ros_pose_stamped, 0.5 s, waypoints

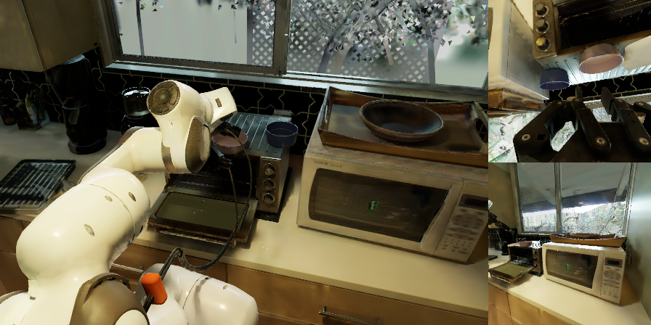R 422 111 394, 79 -2 -61, 11 99 12, 34. Camera -362 -245 862, 77 30 -56, 36 -93 0
pose: {position: {x: 0.4218, y: 0.1108, z: 0.3935}, orientation: {x: 0.075, y: 0.894, z: 0.029, w: 0.441}}
gripper: {position: 0.0336}

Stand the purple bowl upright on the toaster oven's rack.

pose: {position: {x: 0.5208, y: 0.1045, z: 0.3114}, orientation: {x: 0.148, y: 0.858, z: 0.053, w: 0.489}}
gripper: {position: 0.0338}
